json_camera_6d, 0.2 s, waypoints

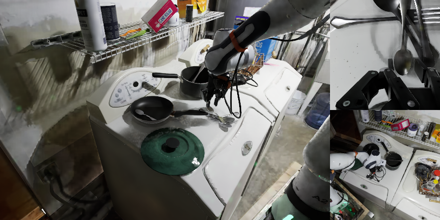R 226 -27 924, -1 81 58, -94 19 -28, 40. Camera 548, 2 -81 -58
{"arm": {"position": [0.226, -0.027, 0.924], "rotation": [0.343, 0.549, -0.762, -0.939, 0.194, -0.283], "gripper": 0.040}}

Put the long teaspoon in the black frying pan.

{"arm": {"position": [0.223, -0.011, 0.941], "rotation": [0.368, 0.548, -0.751, -0.930, 0.203, -0.307], "gripper": 0.040}}
